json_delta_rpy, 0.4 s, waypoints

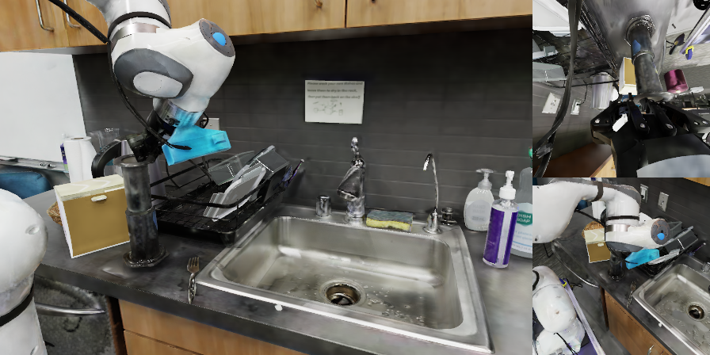R 369 118 248, 12 75 -66, -99 15 0, 23. Camera -115 -497 422, 81 51 -29, 53 -85 -2

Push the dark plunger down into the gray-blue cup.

{"arm": {"position": {"x": 4.7, "y": 7.6, "z": -12.0}, "rotation": {"roll": -3.6, "pitch": 1.8, "yaw": -0.8}, "grip": 0.00}}
